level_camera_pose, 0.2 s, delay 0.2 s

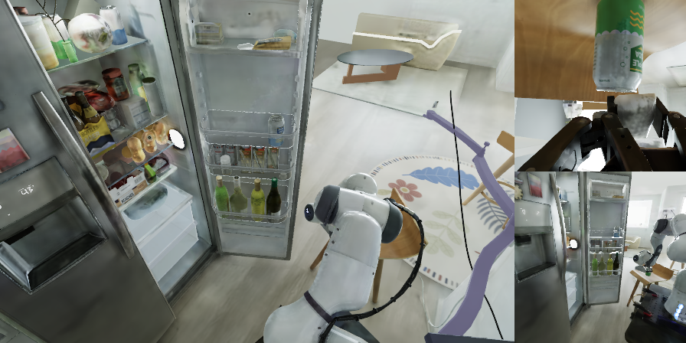R 474 1035 869, 79 48 37, -43 2 90, 35. Camera 1762, -1 66 75, 100 1 0
R619759467579548537457502590035

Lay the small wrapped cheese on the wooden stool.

R617758469579546540455499589000
